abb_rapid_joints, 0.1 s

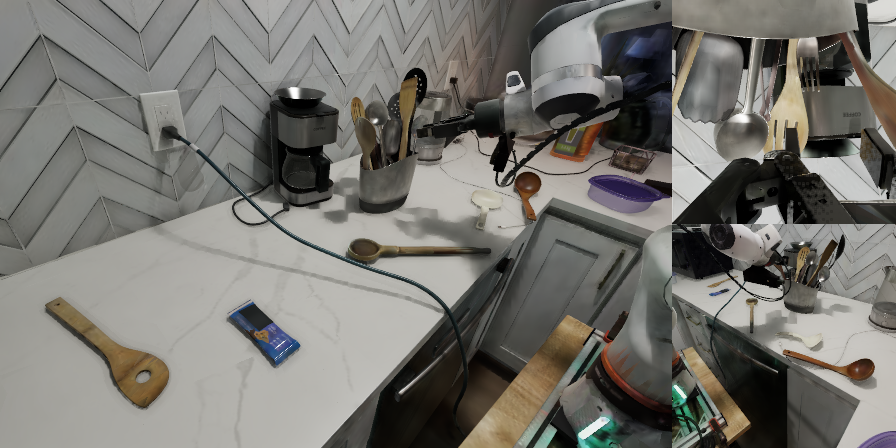R joints 31 -37 -32 -148 96 170 -117, 538 -32 242, 86 35 -38, -36 93 5, 40. Camera 77 617 468, 64 -55 -54, -62 -78 6
MoveAbsJ [30.7,-36.5,-32.2,-148.2,95.6,170.3,-116.8], vmax, fine, tool0;
g_MoveTo 40.5;

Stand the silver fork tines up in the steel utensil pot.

Stop;
